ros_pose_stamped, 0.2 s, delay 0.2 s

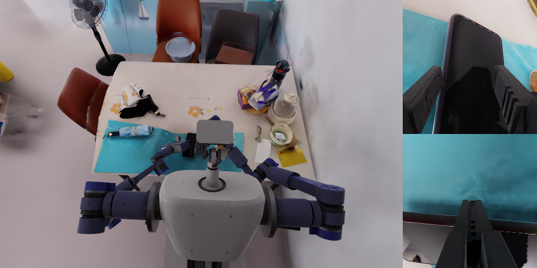R 450 66 41, 12 12 -98, -99 13 -11, 0. L 466 148 55, 64 -47 -61, -8 -83 56, 37. Camera -138 28 1286, 48 2 -88, 4 -100 0
right_pose: {position: {x: 0.4502, y: 0.0664, z: 0.0406}, orientation: {x: -0.660, y: 0.747, z: 0.004, w: 0.087}}
right_gripper: {position: 0.0000}
left_pose: {position: {x: 0.4661, y: 0.1485, z: 0.0551}, orientation: {x: 0.894, y: 0.062, z: 0.337, w: 0.288}}
left_gripper: {position: 0.0370}

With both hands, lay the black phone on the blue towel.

right_pose: {position: {x: 0.4343, y: 0.0717, z: 0.0379}, orientation: {x: -0.662, y: 0.744, z: 0.006, w: 0.092}}
left_pose: {position: {x: 0.4489, y: 0.1478, z: 0.0525}, orientation: {x: 0.893, y: 0.067, z: 0.338, w: 0.291}}
left_gripper: {position: 0.0357}
